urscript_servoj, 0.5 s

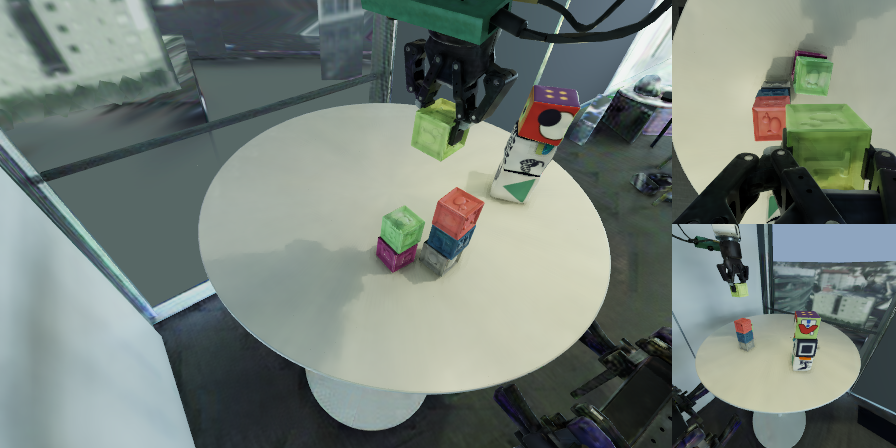R joints 9 3 3 -115 -1 118 99, 557 107 289, 2 -2 -100, 99 12 2, 49. Camera 294 433 518, 59 -35 -72, -53 -85 -2
servoj([0.1524, 0.0442, 0.0556, -2.0021, -0.0224, 2.0580, 1.7357])
rq_move(112)

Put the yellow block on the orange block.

servoj([0.1106, 0.0005, 0.0178, -2.2486, 0.0092, 2.2458, 1.6094])
rq_move(229)
